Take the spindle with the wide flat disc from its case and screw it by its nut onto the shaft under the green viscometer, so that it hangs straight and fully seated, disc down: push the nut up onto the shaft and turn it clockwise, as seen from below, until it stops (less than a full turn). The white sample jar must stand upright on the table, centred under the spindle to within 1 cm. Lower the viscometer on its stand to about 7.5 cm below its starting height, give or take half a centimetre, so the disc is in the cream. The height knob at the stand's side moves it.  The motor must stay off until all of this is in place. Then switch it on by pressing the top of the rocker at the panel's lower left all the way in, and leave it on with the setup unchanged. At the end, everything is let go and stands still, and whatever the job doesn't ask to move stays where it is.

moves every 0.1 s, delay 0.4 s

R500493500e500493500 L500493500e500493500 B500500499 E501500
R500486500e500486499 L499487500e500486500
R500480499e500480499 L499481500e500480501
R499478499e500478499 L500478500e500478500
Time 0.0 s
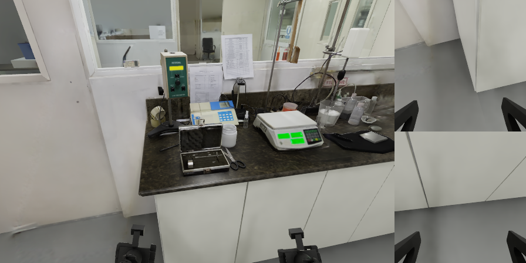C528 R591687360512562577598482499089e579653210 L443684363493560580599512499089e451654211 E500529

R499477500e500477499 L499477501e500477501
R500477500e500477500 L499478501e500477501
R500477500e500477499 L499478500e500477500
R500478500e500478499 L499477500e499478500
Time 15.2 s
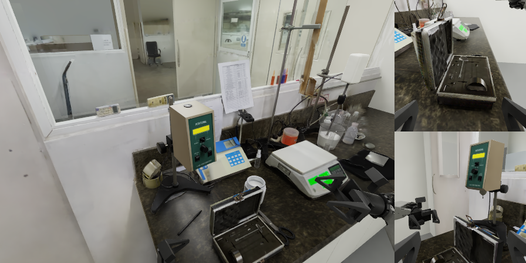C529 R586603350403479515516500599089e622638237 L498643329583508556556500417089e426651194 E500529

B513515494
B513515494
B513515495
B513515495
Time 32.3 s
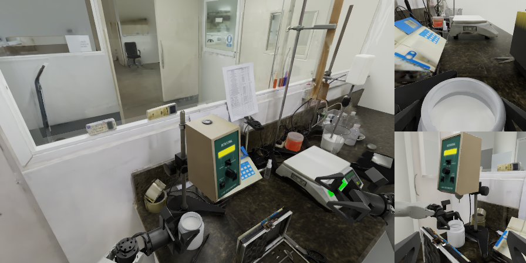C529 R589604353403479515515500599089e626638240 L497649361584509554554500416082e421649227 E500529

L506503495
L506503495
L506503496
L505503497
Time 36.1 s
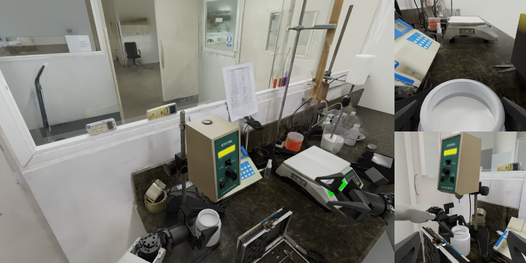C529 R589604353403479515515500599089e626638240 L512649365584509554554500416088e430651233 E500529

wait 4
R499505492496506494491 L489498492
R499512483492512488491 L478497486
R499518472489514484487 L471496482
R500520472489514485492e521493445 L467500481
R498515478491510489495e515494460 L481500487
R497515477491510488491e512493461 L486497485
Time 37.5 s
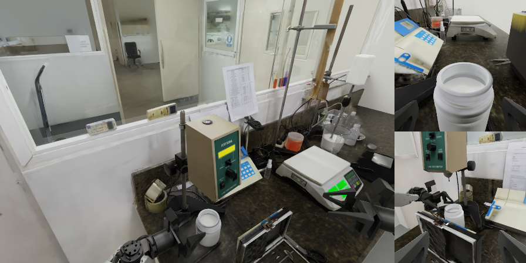C529 R589610345408503539539509592069e633637219 L501648358583510555555500416089e421650225 E500529

R497518472489514485492 L505474469501508498492
R497517472489513485487 L507472467501508498488
R497516473489513486491 L506473469501508498493
R497516473490514486486 L507473471501508498488
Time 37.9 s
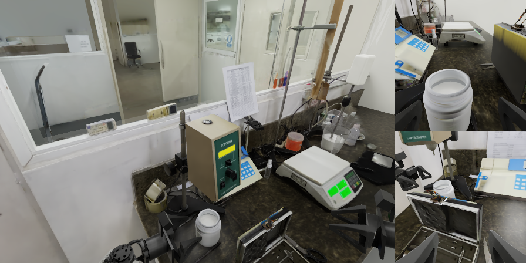C529 R590616336421528555559511580050e636635204 L499640349587506549549500413079e417648220 E500529

R498515473490514486491e507486476 L510475472501508498492
R495521480491512488490e529467482 L516476477501507499489
R493528487492508489495 L522477482500507499494
R490541501495504493500 L529477488500506500490
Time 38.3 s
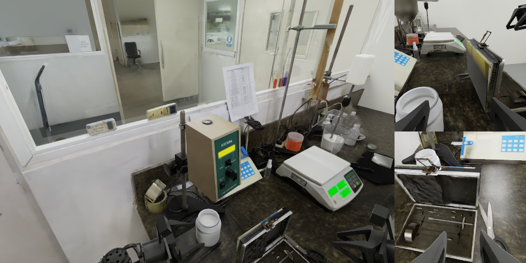C529 R590623327442552563576507565032e637632192 L503630336592502539539500408063e413646216 E500529

R488549512497500497500e517485513 L534477491501506500494
R488548522e511494521 L534474495502506499490
R492538527 L534476495501506500494
R492525532503501499500 L535476495501505500490e523507523
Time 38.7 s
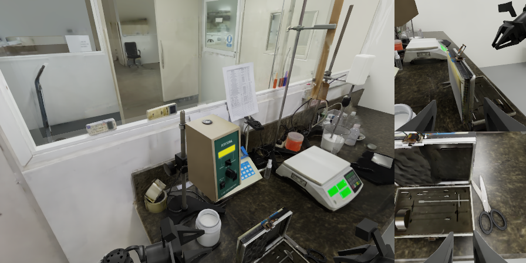C529 R588632321462566565586500551020e643625187 L509623327595501530530499405049e412646216 E500529

R488522532 L535475495501505500494e524506523
R491511520e501503522 L522483497500503499500
R499499511e506495512 L507491500
R505492505 L498497503
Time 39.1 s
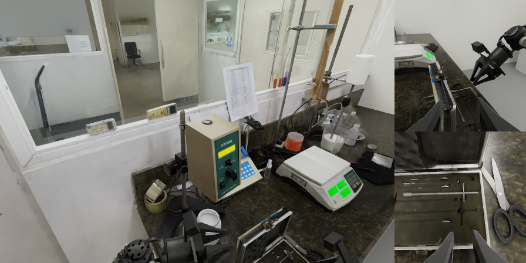C529 R583652327462569562586501551020e646623194 L523615324598500521521499402036e417648223 E500529

R502497501 L498500501
hold
hold
hold
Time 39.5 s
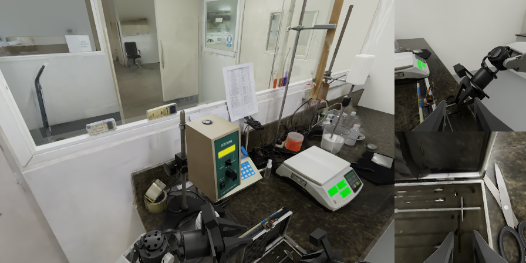C529 R580657334462567563586501550020e645626201 L532608322599498517517500401031e423650229 E500529

hold
R495501505500499500500
R490504510500498500500
R488503513e504497521
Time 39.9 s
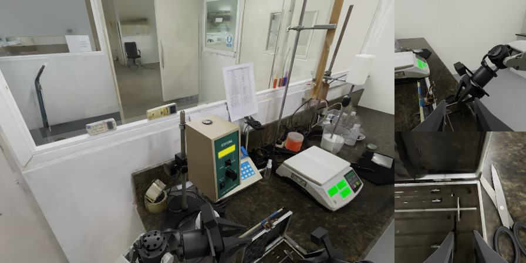C529 R580656334463567564586500550020e646626201 L531609323599499517517500401031e423650229 E500529

R492501514501499500500e507494520
R496499511
R499499510500499499500
R498501507
R496503506e507492512
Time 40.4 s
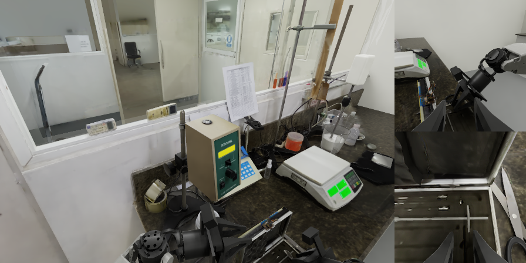C529 R575659336461567563585501552020e645626205 L531609323599499517517500401031e423650229 E500529

R498502504e510489510
R501500505
R501499507
R499502506
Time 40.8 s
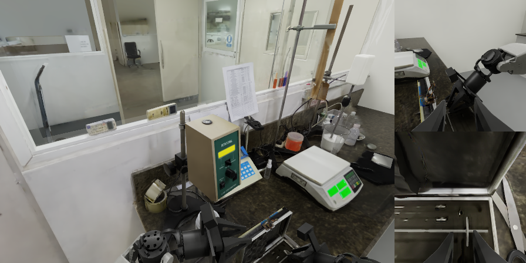C529 R573660339460567563585500553020e647626210 L531609323599499517517500401031e423650229 E500529

R498502502500499500480e504494506
R499500501500499500480e505493504
R501498501500500500493
R502498501
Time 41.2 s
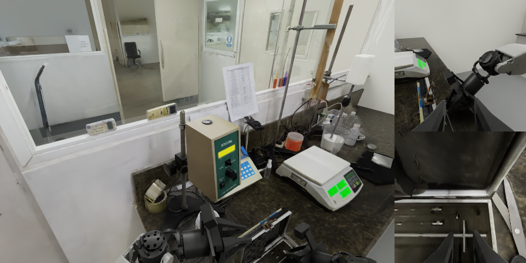C529 R573661341461568563585500553020e648624212 L531609323599499517517500401031e423650229 E500529

hold
hold
hold
hold
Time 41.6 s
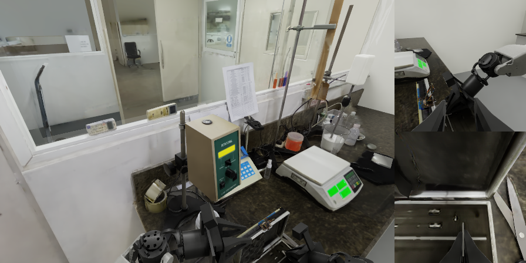C529 R572662341460567563584499554002e649623214 L531609323599499517517500401031e423650229 E500529

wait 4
R501490499
R502482498
R505474492
R507471486e522471495
R509470474e530459489
R511465467
R509468471497499503498
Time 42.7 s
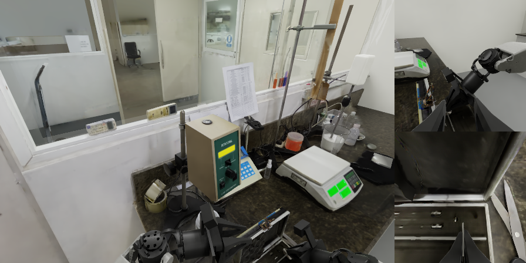C529 R573657341460567563585500553002e650621213 L531609323599499517517500401031e423650229 E500529

R501477472493499509498e520464486
R494488480489499515498e513475494
R491493488487499518499
R491491496487501521499
